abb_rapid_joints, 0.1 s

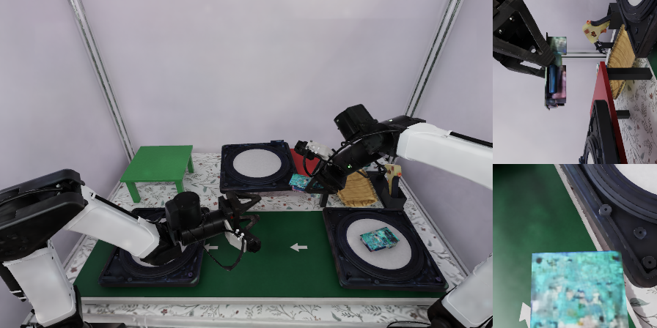R joints 28 89 79 -49 -23 -32, 307 -157 217, 24 57 -78, 92 -40 -1, 49. L joints -56 100 37 59 6 89, 242 -6 187, 46 -89 -6, -4 5 -100, 63. Camera -200 -4 667, 80 3 -60, 2 -100 -2
T_ROB_R: MoveAbsJ [27.8,89.0,78.9,-48.6,-23.5,-31.6], vmax, fine, tool0;
T_ROB_R: g_MoveTo 49.3;
T_ROB_L: MoveAbsJ [-56.3,99.7,37.2,59.0,5.9,88.9], vmax, fine, tool0;
T_ROB_L: g_MoveTo 63.5;

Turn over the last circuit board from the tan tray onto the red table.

T_ROB_R: MoveAbsJ [26.2,92.4,80.1,-42.4,-14.8,-18.8], vmax, fine, tool0;
T_ROB_R: g_MoveTo 42.4;
T_ROB_L: MoveAbsJ [-61.0,101.9,38.4,62.5,-15.4,89.2], vmax, fine, tool0;
T_ROB_L: g_MoveTo 64.4;
